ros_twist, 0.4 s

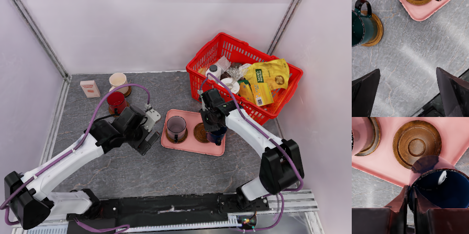R 295 -180 125, 38 11 -92, 24 -97 -2, 6. L 227 97 196, 45 -36 -82, -73 -68 -10, 84. Camera -138 -13 967, 51 -3 -86, -5 -100 1

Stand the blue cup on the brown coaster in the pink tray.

right_twist: {linear: {x: 0.030, y: 0.034, z: -0.022}, angular: {x: 0.00, y: -0.01, z: -0.01}}
right_gripper: {position: 0.000}
left_twist: {linear: {x: -0.023, y: 0.205, z: -0.002}, angular: {x: 0.00, y: 0.07, z: 0.18}}
left_gripper: {position: 0.084}
